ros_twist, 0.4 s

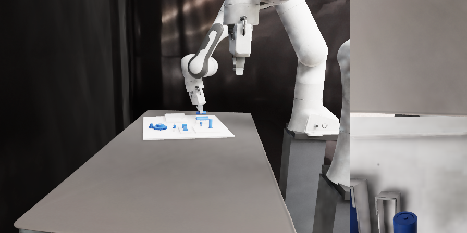R 465 -401 51, -26 13 -96, 23 -95 -19, 14. L 331 255 315, 1 -2 -100, 3 -100 2, 78. Camera 381 1052 374, 14 -96 -23, -99 -15 0

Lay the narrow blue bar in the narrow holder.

right_twist: {linear: {x: -0.012, y: 0.036, z: -0.007}, angular: {x: 0.09, y: 0.02, z: 0.00}}
right_gripper: {position: 0.009}
left_twist: {linear: {x: 0.000, y: 0.000, z: 0.000}, angular: {x: 0.00, y: 0.00, z: 0.00}}
left_gripper: {position: 0.078}
